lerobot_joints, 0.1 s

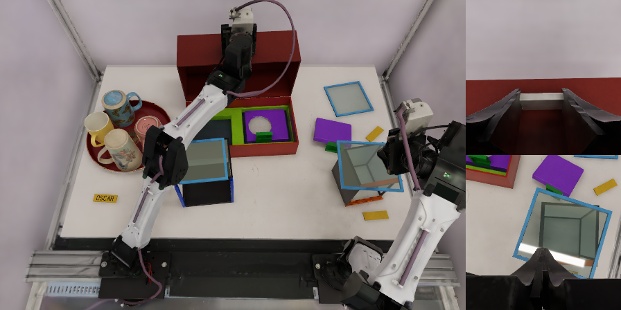R joints -32 54 76 -69 -36 -32, 214 -335 305, 79 22 -58, 27 -96 0, 0. L joints -34 138 135 5 -38 1, 616 13 306, 100 5 -3, 5 -100 0, 44. Camera -174 9 981, 49 2 -87, 1 -100 -1
{"right_j1.pos": -31.6, "right_j2.pos": 53.5, "right_j3.pos": 76.4, "right_j4.pos": -69.3, "right_j5.pos": -36.3, "right_j6.pos": -32.4, "right_grip.pos": 0, "left_j1.pos": -34.2, "left_j2.pos": 138.4, "left_j3.pos": 134.7, "left_j4.pos": 4.8, "left_j5.pos": -38.0, "left_j6.pos": 1.3, "left_grip.pos": 51}

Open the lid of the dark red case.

{"right_j1.pos": -31.6, "right_j2.pos": 53.5, "right_j3.pos": 76.4, "right_j4.pos": -69.3, "right_j5.pos": -36.3, "right_j6.pos": -32.4, "right_grip.pos": 0, "left_j1.pos": -33.3, "left_j2.pos": 139.0, "left_j3.pos": 134.4, "left_j4.pos": 6.4, "left_j5.pos": -34.6, "left_j6.pos": 1.4, "left_grip.pos": 0}
